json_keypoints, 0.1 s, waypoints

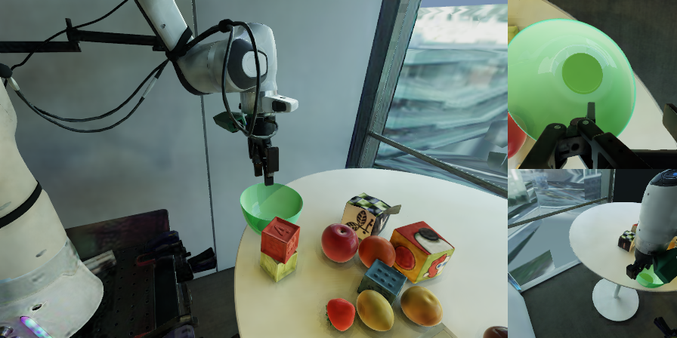R 449 128 104, 0 -18 -98, 1 98 -18, 66. Camera 226 -362 429, 33 81 -48, 93 -36 2
{"arm": {"points": [448.7, 150.1, 222.0, 449.1, 86.0, 111.8, 449.5, 170.7, 96.2]}}

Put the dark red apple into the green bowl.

{"arm": {"points": [451.6, 126.6, 262.2, 451.4, 53.2, 153.2, 451.3, 159.0, 134.8]}}
